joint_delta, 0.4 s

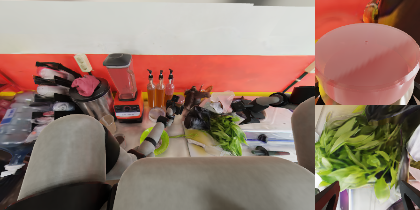R joints -35 102 -48 -115 6 -5 -50, 396 -390 199, 14 18 -97, 99 4 15, 75. L joints 3 -6 -26 -79 -8 2 -10, 612 -110 94, 79 -58 -20, -59 -81 0, 84. Torso joints 691. Base. Camera 66 60 636, 70 -1 -71, -1 -100 1

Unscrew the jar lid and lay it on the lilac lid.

R483462520473504552486515 L500500500500500500500459 B500500500
